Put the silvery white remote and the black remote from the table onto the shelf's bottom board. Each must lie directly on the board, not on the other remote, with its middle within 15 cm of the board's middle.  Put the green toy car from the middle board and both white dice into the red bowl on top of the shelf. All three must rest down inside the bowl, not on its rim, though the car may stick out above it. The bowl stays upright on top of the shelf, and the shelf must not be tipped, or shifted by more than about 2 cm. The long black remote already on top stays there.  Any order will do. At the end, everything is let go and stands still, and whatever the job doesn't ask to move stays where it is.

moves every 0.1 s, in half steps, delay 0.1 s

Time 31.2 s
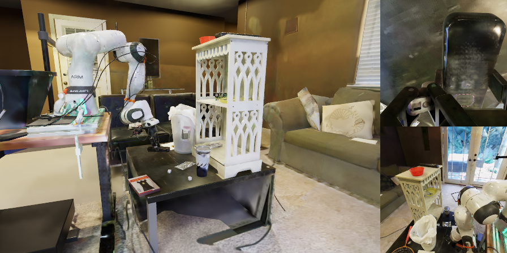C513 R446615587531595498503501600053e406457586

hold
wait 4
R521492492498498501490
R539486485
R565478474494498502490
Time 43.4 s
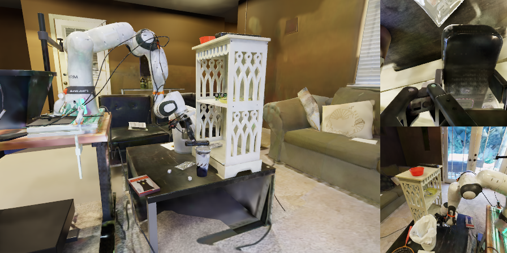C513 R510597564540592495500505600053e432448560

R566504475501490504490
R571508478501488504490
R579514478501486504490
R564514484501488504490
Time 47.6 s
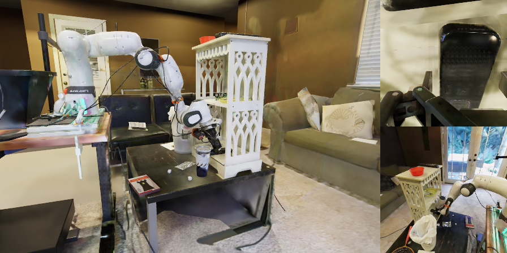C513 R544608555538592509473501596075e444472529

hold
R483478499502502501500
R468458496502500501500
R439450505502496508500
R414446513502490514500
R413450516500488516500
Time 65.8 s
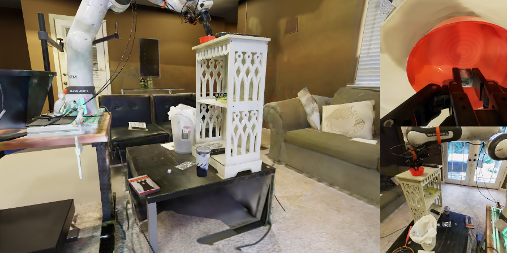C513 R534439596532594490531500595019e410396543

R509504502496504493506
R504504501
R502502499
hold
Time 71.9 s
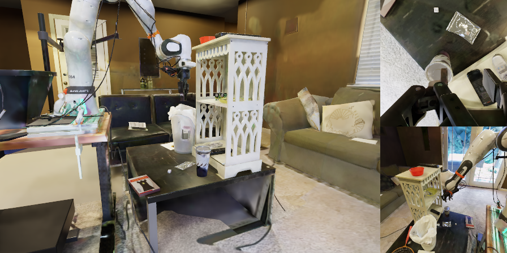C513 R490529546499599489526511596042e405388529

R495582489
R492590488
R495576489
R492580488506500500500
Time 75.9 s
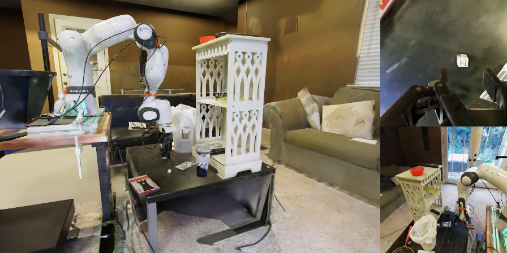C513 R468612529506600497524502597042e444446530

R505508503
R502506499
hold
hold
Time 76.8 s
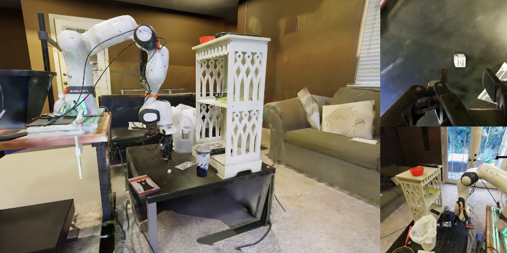C513 R469614529506600498525500597042e445448528

R502546501498498501500
R503566503
R505578503498496501500
R505576503
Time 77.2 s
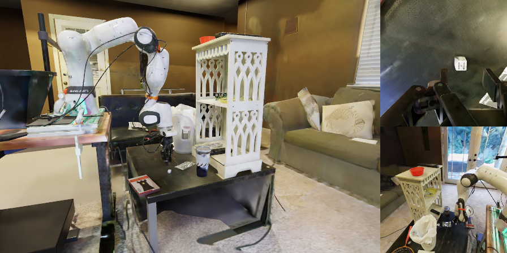C513 R469618530506600498524500597042e445452528

R507568502
R508554500
R508542500
R508528500
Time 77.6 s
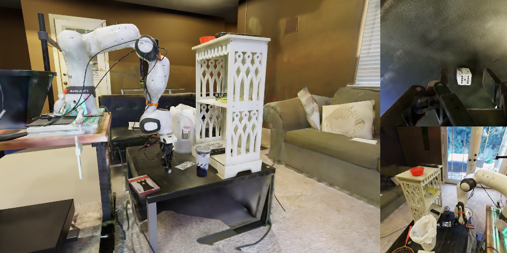C513 R469627530506600498523500597042e445460529

R506516500
R504508501
R502504499
R502504499500498500460
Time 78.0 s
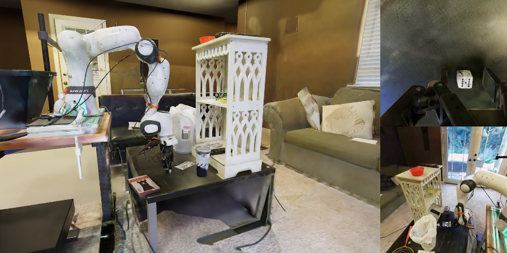C513 R470629530506600498523500597042e445463529

R500504500500498500460
R500504500500498500461
R500502500500500500470
R500502500500500500479
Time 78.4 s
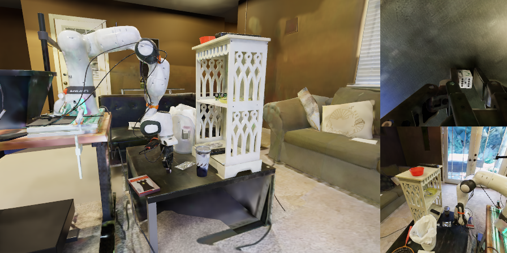C513 R470629530506600498523500597018e445463529

R500502500500500500484
R500502500500500500484
R500502500500500500484
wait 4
R500482500
R498462501
R496432501
R494402500
R490408501
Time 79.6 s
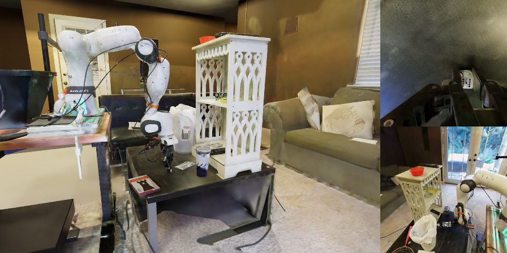C513 R471628530507600498523500597015e445462529

R487424499
R483446499
R481462497
R482472497
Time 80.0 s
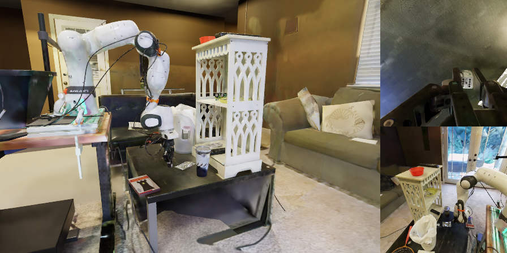C513 R471620530507600498523500597015e445454529

R485474498
R489476499
R494480500
R498488499
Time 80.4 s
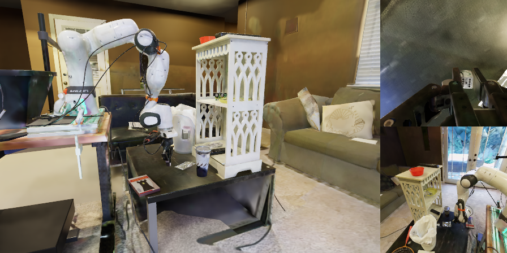C513 R469618530506600498523500597015e445452529

R499494498
hold
R501504498
R504506499
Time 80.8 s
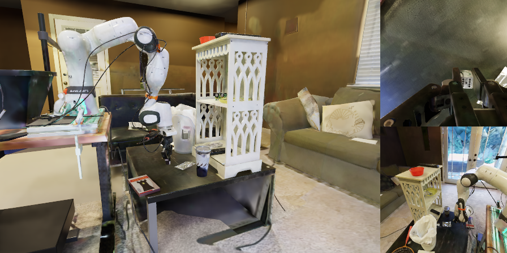C513 R469616530506600498523500597015e445450529

R504506499
R504506499
R504506499
R504506499
R504506499
R502506499
R502506499
R511476509498496501490
R520446519499494502490
R531404531497490505490
R534366538498488507490
R528338540497486511490
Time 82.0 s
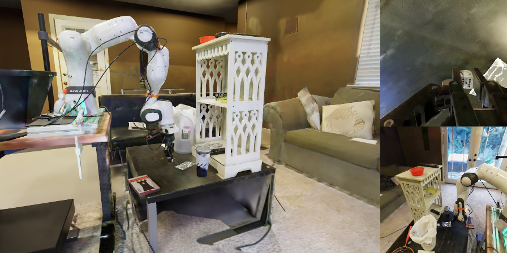C513 R473612533508600498520500598015e444446531

R519322538497486511490
R500362521497490511490
R493362519497490511490
R490360517495488512490
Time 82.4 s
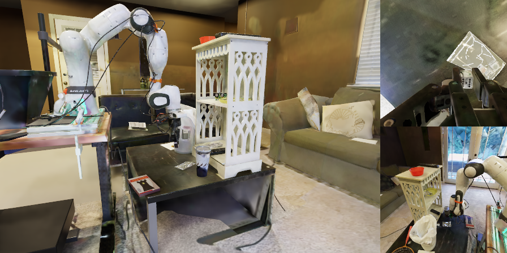C513 R481592540506600498514501599015e438427533

R495346520494484510490
R501330525496482507490
R499320527496482507490
R496318524496482507490
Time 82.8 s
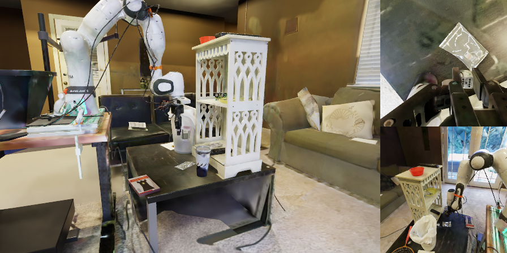C513 R485573544505600497507503600015e430412533

R493320521495482505490
R493324521497480505490
R491326521497480503490
R492330523499482502490
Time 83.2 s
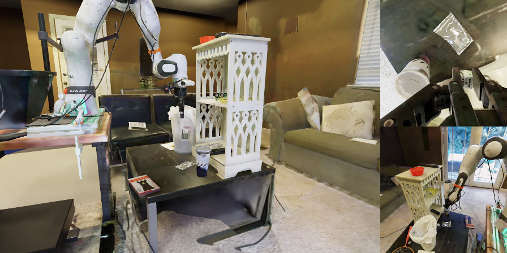C513 R489549550505600496498504600015e416397531

R493330527499482502490
R494332531498482501490
R498334532500482500490
R505334534500482500490
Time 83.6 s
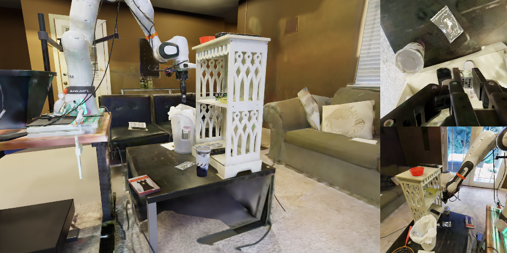C513 R492526555507600497489504599015e403387527

R507336533499482498490
R510338535499484498490
R510340537501484498490
R511342539502484499490
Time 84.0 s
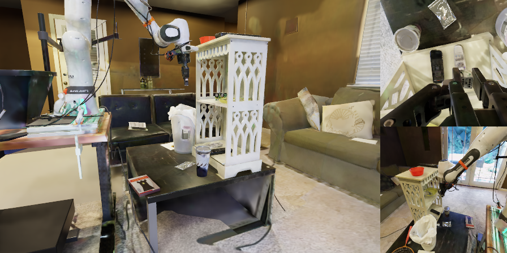C513 R495503561510599498481504598015e392382524

R511342540504484499490
R512342542504484499490
R513344546504484499490
R515344546506484498490
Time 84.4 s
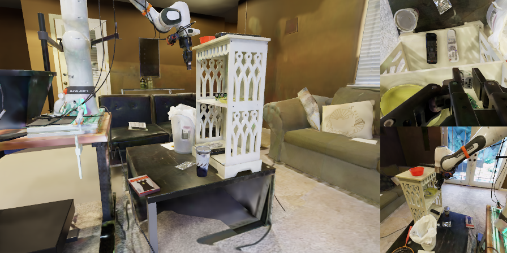C513 R499480567514599500474504596015e385380522

R517346547505484496490
R520346548505482496490
R520348548505482496490
R523348552505480496490
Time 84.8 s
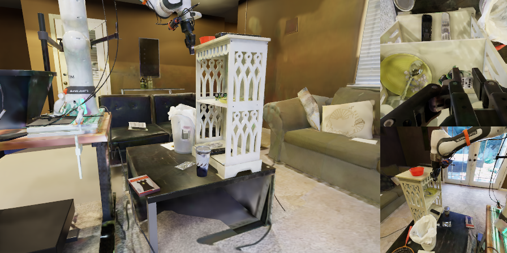C513 R504457573519598503466504594015e383379522

R529350552507478494490
R536354556508476492490
R550386559510474491490
R561420562510472493490
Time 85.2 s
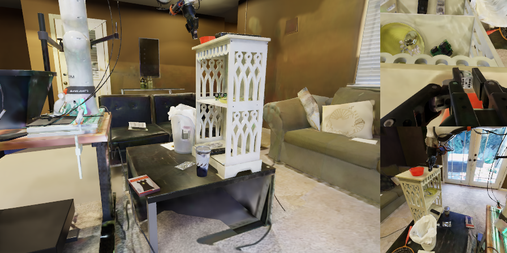C513 R509435580526596508457504590015e384379523

R570446564509472493490
R553472548506478498490
R558492550506480500490
R561506556506480500490
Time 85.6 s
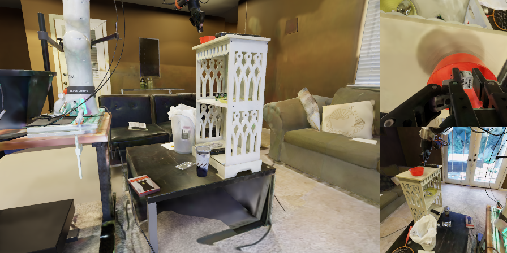C513 R517427587530594515447503585015e390382526

R571514561506480500490
R560512552506484500490
R557520547506486500490
R549522540506488500490
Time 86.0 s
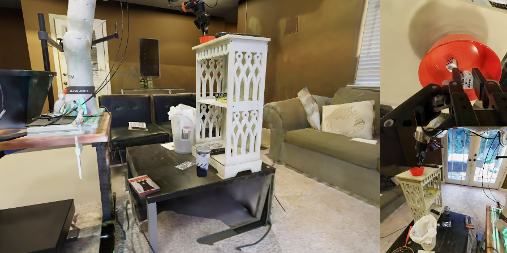C513 R525430594530594518441503580015e399385530

R544522538508488500490
R538520533508490500490
R530514527506492500490
R524512518506494500490
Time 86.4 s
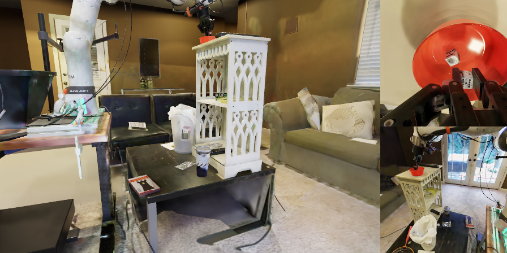C513 R531435598529593521437502578015e405389532

R517508516506496500490
R514508513506496500490
R511508509504496501490
R509510510504496501490
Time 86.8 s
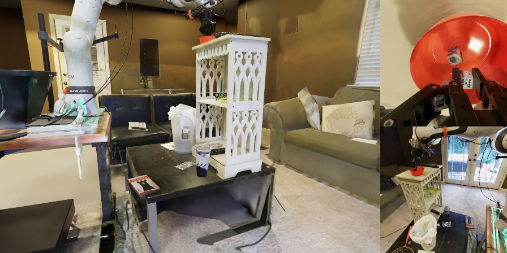C513 R533438600529593521436502577015e407391533

R509510510504496501490
R507506509506498500490
R504502507504498501490
R502498506504498501490
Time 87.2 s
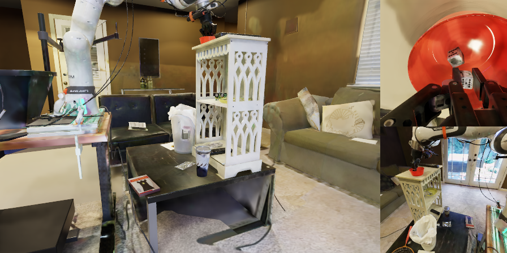C513 R534440600529593521436503577015e408391534

R499496504505498503514
R501494504504498501513
R501494502504498501513
R501494502504498501506
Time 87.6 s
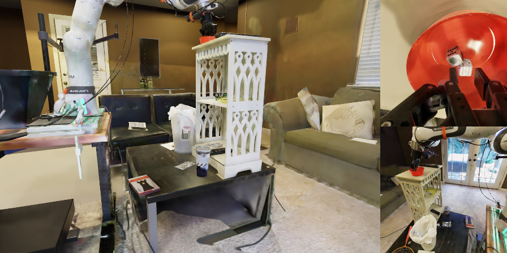C513 R534440601529593522436502577025e408391534

R500496500
R502496499
hold
hold
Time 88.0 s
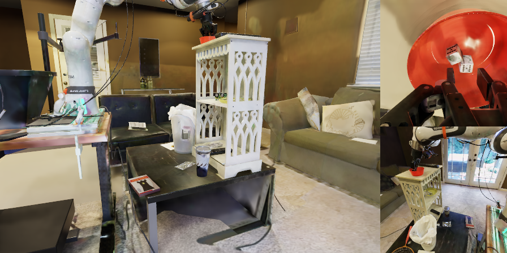C513 R534440601529593524435501576028e408391533

hold
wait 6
R492474494
R486446487501502502500
R461424465504506501500
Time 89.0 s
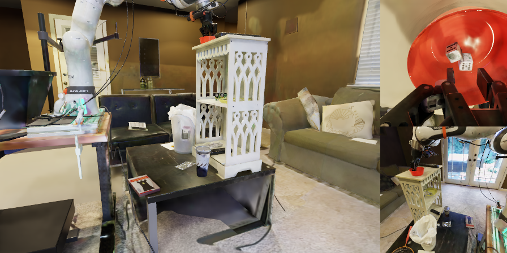C513 R535438601529593524435501576028e408391533

R436412443509512502500
R417432426511516503500
R402458415512520505500
R412488429508518506500
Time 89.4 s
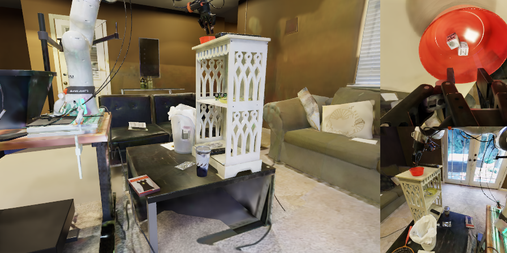C513 R531426596531591528437497578028e402387530

R410512430507520504500
R412528431509522502500
R428530443509520502500
R425542440508522500500
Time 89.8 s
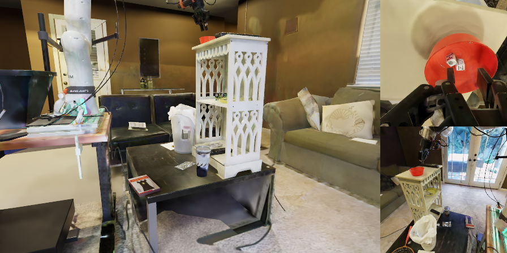C513 R521425588531590529443493582028e391382524

R423552438508524498500
R434546450505520496500
R435560454505522496531
R436572458507526494531
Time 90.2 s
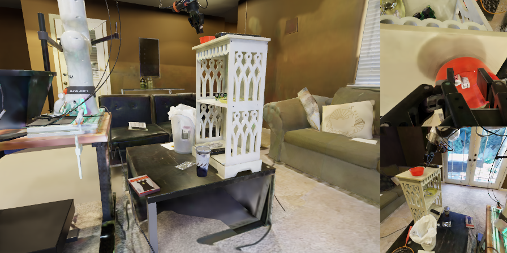C513 R515430582534589529449491586030e381379521

R444568462505524495528
R447582467502524493520
R451588472502524491511
R452596476499526490500
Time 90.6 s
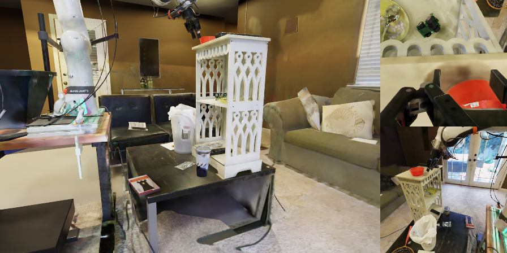C513 R510440579539588529457490590058e374377519

R458604476497526490500
R464606477497526490500
R471606477499526490500
R478578479500522492500
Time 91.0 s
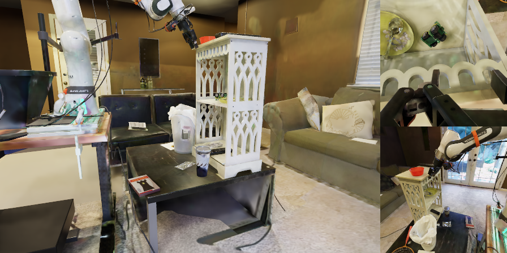C513 R507454579545586525467490594059e372377519

R488578480504522493500
R498580484507524494500
R506592486509526493500
R503578489507520496500
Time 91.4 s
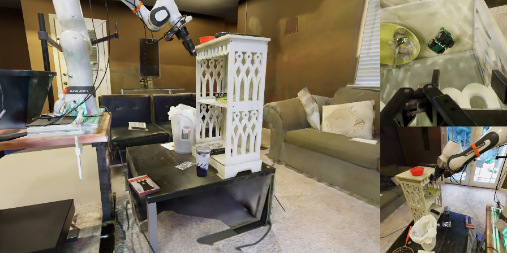C513 R507465577550584522477488597059e374377520

R510580491512520497500
R519580493515522496500
R525586493518524497500
R517572493514518498500
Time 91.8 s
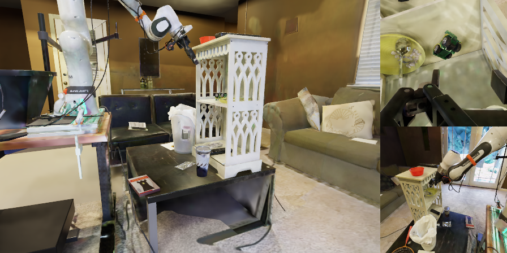C513 R511476577554581522487482598059e382379522

R524574495518518499500
R531572498522520498500
R535570501524522497500
R544576502527522499500
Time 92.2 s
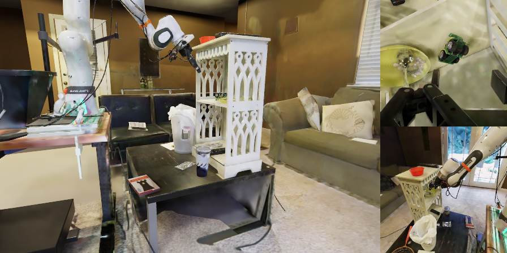C513 R515487576557579524497473596059e392382523

R554576501529522500500
R548562501527518501500
R556560501530518504500
R561562504537520506500
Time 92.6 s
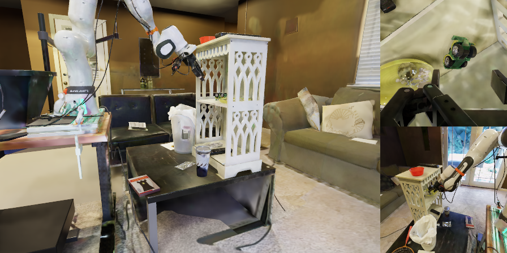C513 R522498575559576528507461592059e405388521

R550546509533516505500
R551546511536514509500
R547540514536512511500
R542532515534510509500
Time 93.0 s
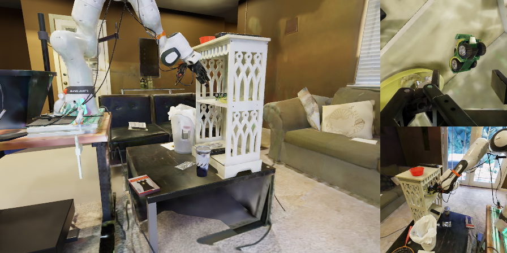C513 R529506575558574535516448584059e417396513

R540526516534508509500
R532522518532506510500
R526518520530504510500
R520516519526500511500
